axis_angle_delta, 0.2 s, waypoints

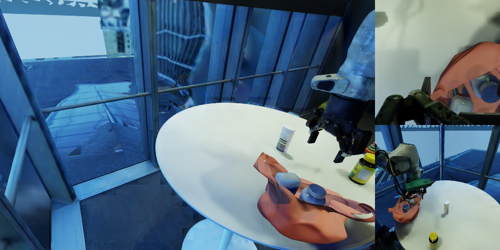R 427 25 164, -2 0 -100, -94 34 2, 84. Camera 286 571 459, 73 -47 -50, -52 -86 6

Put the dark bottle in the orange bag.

position: -2.3 -5.6 0.9; rotation: 0.08 -0.31 0.95 2.2; gripper: 8.5
